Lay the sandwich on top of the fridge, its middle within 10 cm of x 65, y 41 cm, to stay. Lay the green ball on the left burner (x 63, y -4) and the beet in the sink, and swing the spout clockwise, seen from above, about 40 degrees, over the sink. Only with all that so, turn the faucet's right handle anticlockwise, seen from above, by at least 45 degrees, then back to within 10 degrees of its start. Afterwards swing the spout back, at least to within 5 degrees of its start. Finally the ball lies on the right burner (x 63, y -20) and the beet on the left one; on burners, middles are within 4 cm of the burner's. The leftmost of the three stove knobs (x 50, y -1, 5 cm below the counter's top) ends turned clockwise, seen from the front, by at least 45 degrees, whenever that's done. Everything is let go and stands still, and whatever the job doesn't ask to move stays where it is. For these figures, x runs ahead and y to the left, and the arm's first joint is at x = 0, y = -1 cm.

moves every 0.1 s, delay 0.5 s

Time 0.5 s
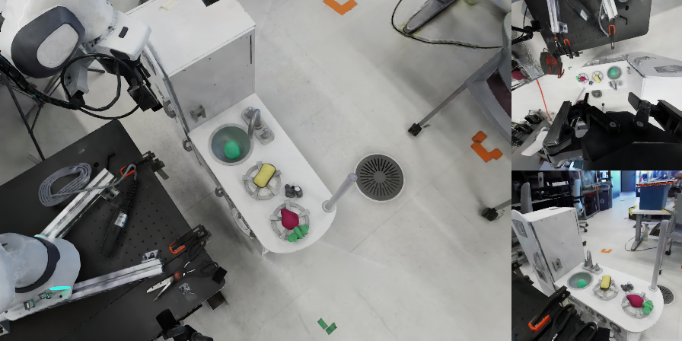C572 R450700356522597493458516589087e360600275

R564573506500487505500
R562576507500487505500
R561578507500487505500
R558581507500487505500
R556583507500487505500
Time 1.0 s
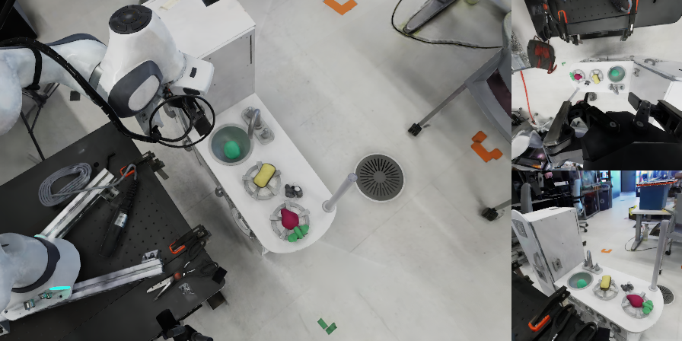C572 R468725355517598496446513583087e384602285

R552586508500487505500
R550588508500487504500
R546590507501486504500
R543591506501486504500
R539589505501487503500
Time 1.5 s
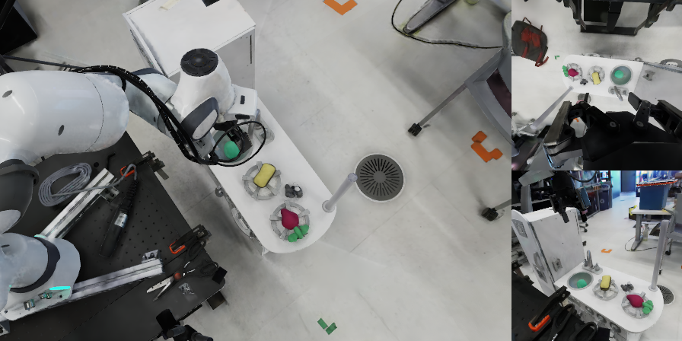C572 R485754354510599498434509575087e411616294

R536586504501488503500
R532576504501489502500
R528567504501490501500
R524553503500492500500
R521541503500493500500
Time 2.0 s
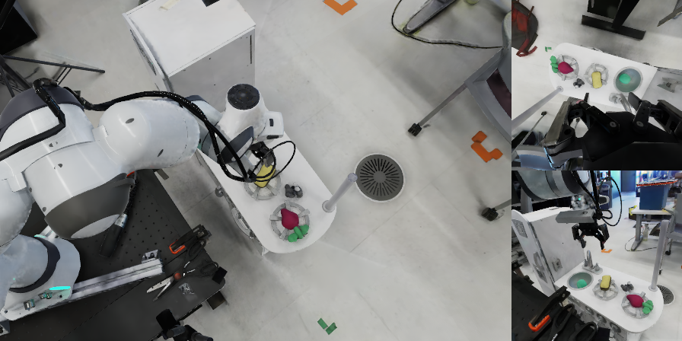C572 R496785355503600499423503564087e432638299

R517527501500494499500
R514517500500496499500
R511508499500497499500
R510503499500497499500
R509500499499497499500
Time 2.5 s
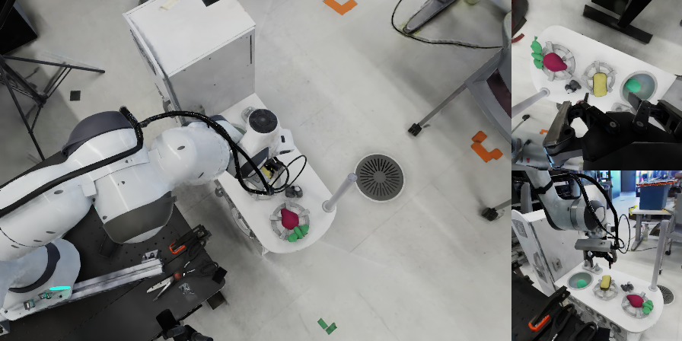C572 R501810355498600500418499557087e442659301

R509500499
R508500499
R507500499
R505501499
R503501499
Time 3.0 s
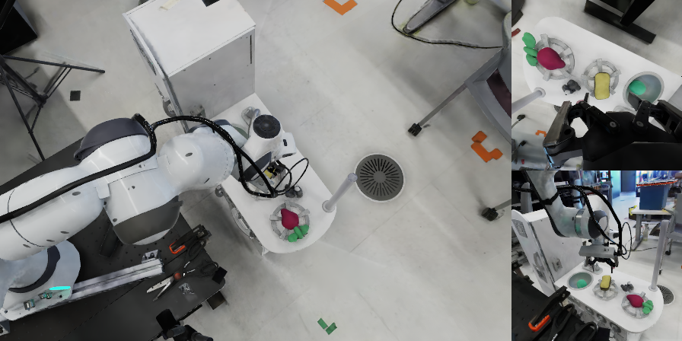C572 R503814355498600501417498555087e443665301

R502501499
hold
hold
hold
hold
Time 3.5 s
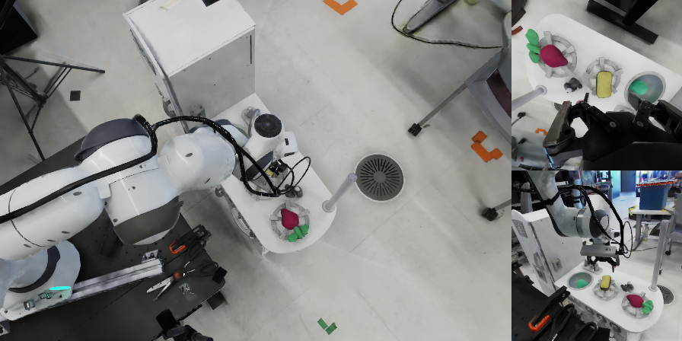C572 R505814355499600500415499553087e443666301

hold
R502510502
R505521504501501500500
R505536504501502500493
R504548504501502500493
R503548503500502499493
R503545503
R503534503
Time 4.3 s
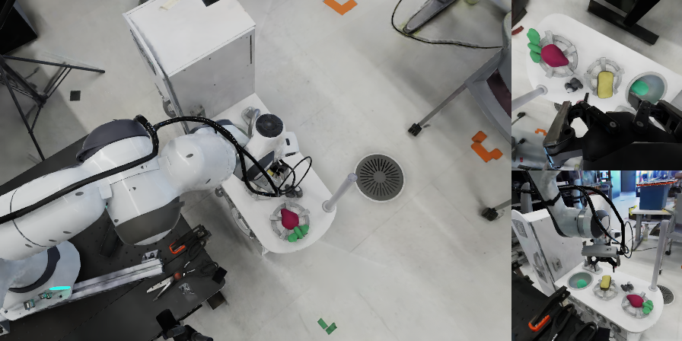C572 R505815354499600499415500553087e444669301

R503525503
R505514503501500497500
R506506503501500497500
R506502503501500497500
R506500503
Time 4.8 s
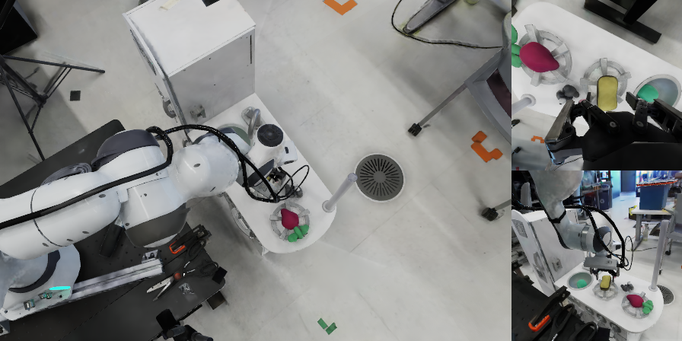C572 R504831354497600499417498555078e444680302

R505500503500500497460
R504501502500500497460
R502501502500500498460
R501501501500500499460
R500501501500501500460
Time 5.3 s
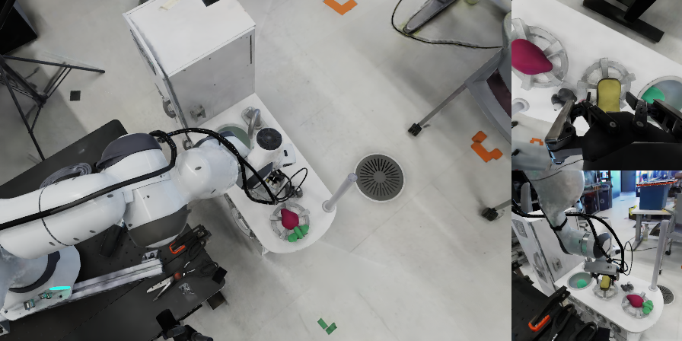C572 R504834354497600500417498556078e444685303

R500500500500501500460
R500500500500501500460
R500500500500501500460
R499500500500501500460
hold
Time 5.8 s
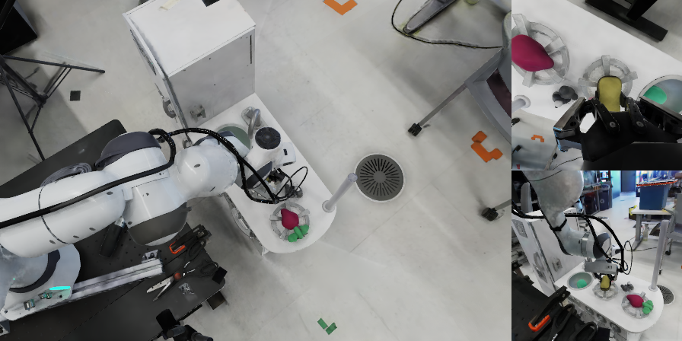C572 R505834355500600500416500554042e444685303

hold
hold
hold
hold
hold
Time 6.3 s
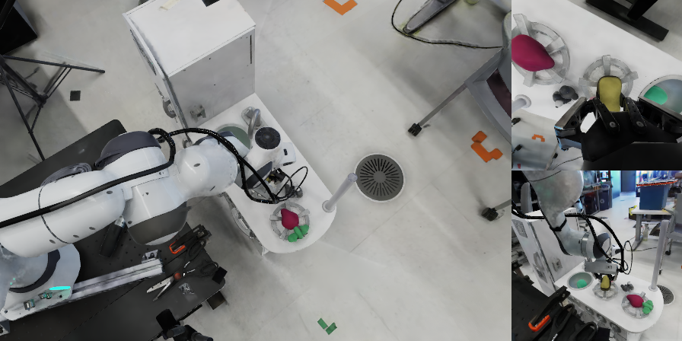C572 R505834354500600500416500555042e443685303

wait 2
R496489498
R492478495500501500490
R490455495500502501490
R488433494499502501490
R485412498499503501490
R480400502499503502490
R470397508499503503490
R462399513498503504490
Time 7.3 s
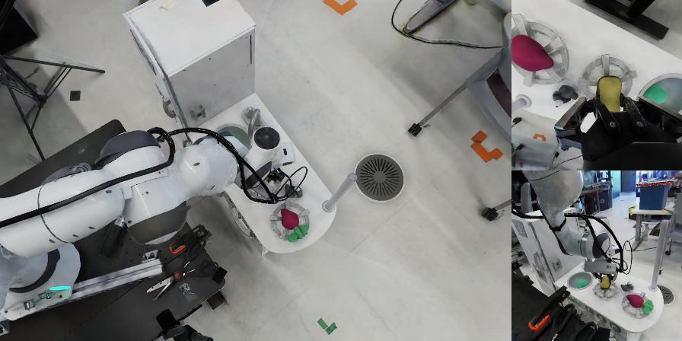C572 R505832355501600501417500556042e443680304

R456403516498503504490
R454406518497503503490
R454408518497503503490
R455409518497502503490
R457410518497502502490
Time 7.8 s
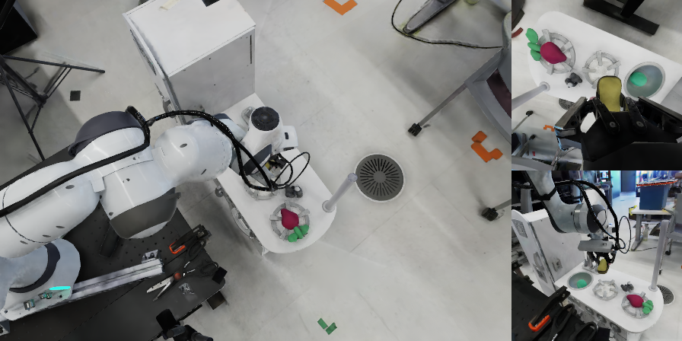C572 R504802361503600502420501560042e440658303

R460411518497502502490
R460415521497503502490
R460419525497503501490
R459428532497503501490
R459436537497503501490
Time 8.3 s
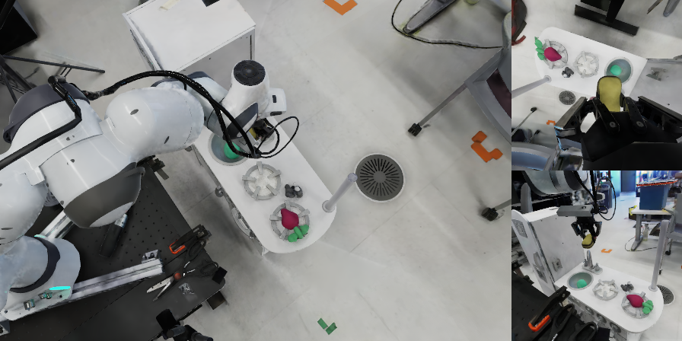C572 R493771374501600503423499564042e429635303

R459447545497503501490
R461455552497503501490
R461466560497503501490
R460475566497503501490
R461484571497503502490
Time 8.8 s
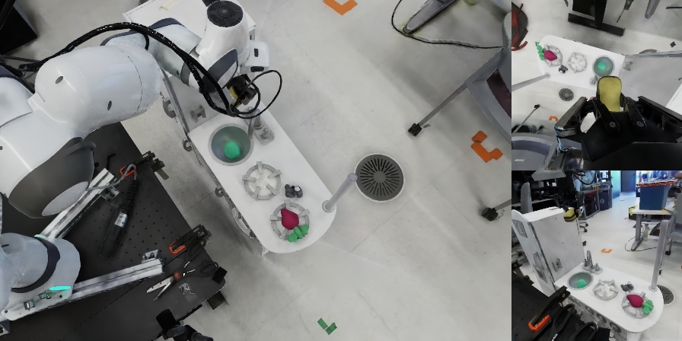C572 R480743389501600503426498567042e417622304

R463491574498503502490
R471496570498503501490
R478498565497502500490
R487502553497502499490
R494506545497502499490
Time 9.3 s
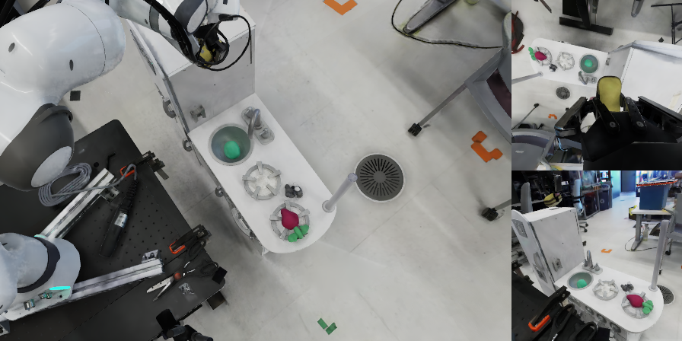C572 R463729413501600502429499571042e410622312

R501512532497502499490
R507516522497501498490
R510522511497501498490
R512526504497500498490
R511525499497500498490
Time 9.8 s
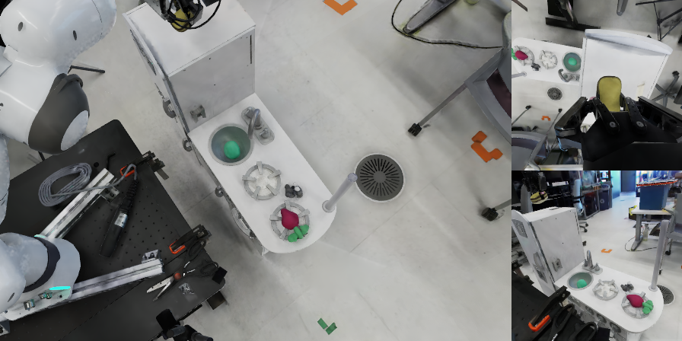C572 R449728437498600503431497573042e409632325

R511522498498500498490
R509517498499500497490
R507513498499500497490
R506507497499499497490
R506502497499499497490
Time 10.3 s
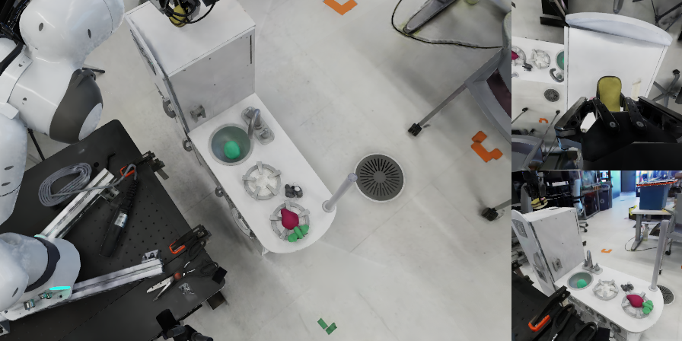C572 R447737442497600501432497574042e409641331

R507499496499499497531
R508498495498499497531
R508498495498499497531
R508498495498499497523
R506498496498500497514
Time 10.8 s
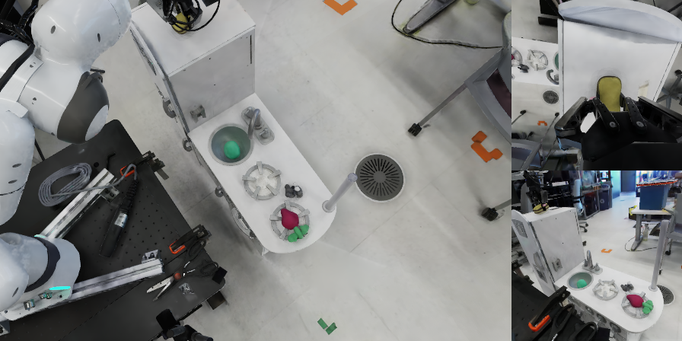C572 R447743443497600501433497574042e410644333

R504498496
R502498497
R501498497
R500498498
R500498498
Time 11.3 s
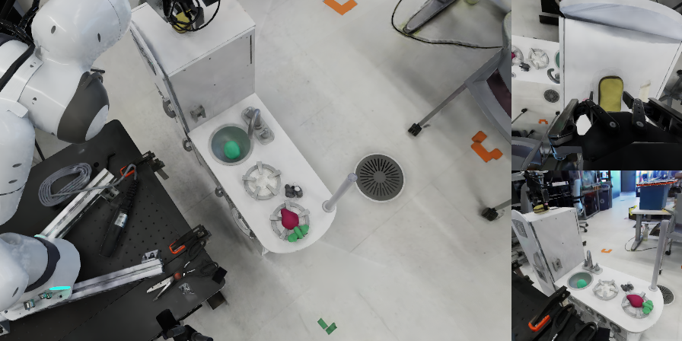C572 R449743442499600501432499574072e410644333

R500498499
R500498499
hold
hold
hold
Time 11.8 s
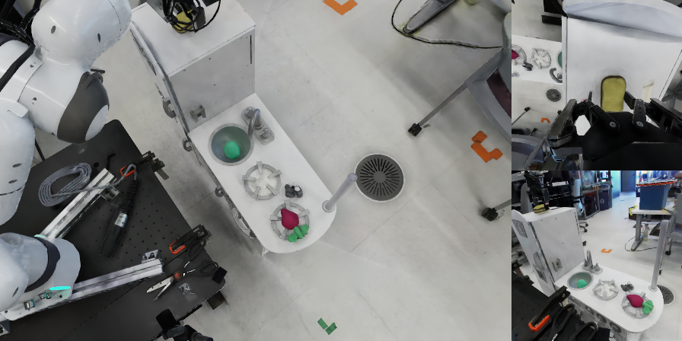C572 R449743442500600500433500574072e410644333

hold
hold
hold
R497489498
R494478496
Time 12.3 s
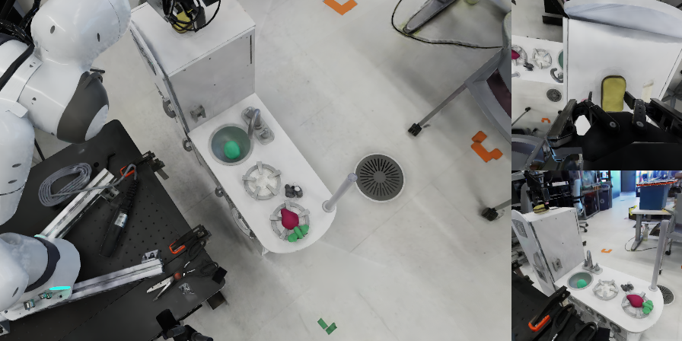C572 R449742442500600500433500574072e410643332

R496467493
R498460491
R501465484
R504472478501501502500
R510484467502503503500
R514493458502504504500
R520499443503505503506
R524502432504505503506
R526504423504505502506
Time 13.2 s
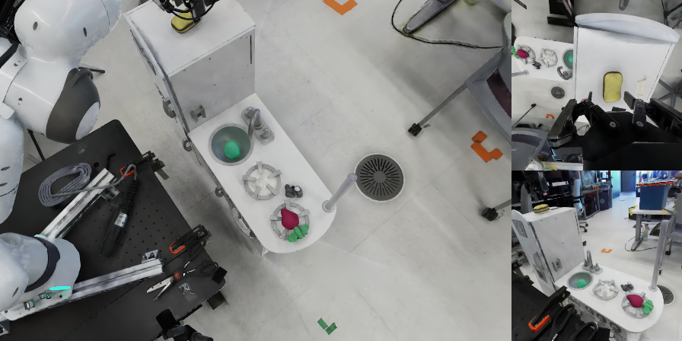C572 R452729439503600499433503574072e409637329

R526503418504505502500
R522507424504505501500
R518511432504504500500
R512519446504504500500
R509526456504504500500
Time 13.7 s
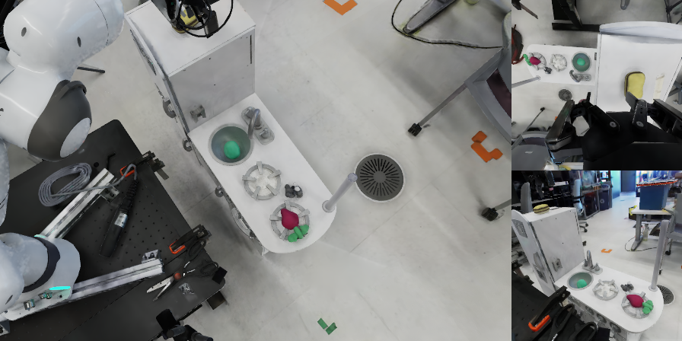C572 R464728421502600499440502580078e410628318

R506536468504504501500
R505543476504504501500
R503556485505504500500
R503567494505505500500
R501582500505506500500
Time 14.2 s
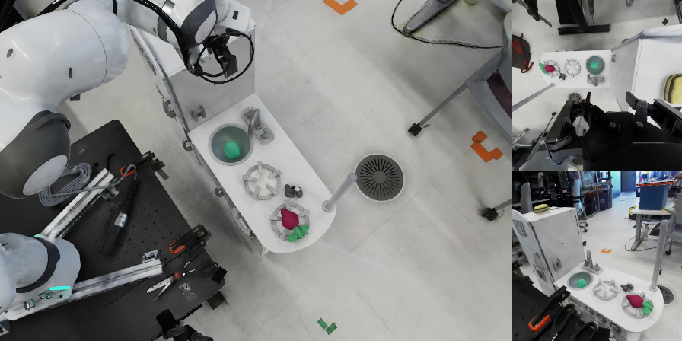C572 R475732396503600500448501585079e411619306

R501592504504507499500
R500598506504508499500
R500600508504508499500
R501600508504508499500
R504599510503508498500
